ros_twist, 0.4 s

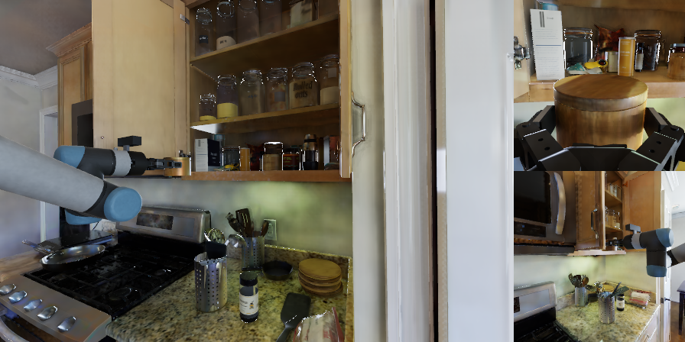R 517 87 540, 99 -14 -3, -14 -99 0, 83. Camera -29 -500 518, 91 42 0, 42 -91 -1

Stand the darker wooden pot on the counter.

twist: {linear: {x: 0.088, y: 0.024, z: -0.173}, angular: {x: 0.00, y: -0.01, z: -0.09}}
gripper: {position: 0.043}
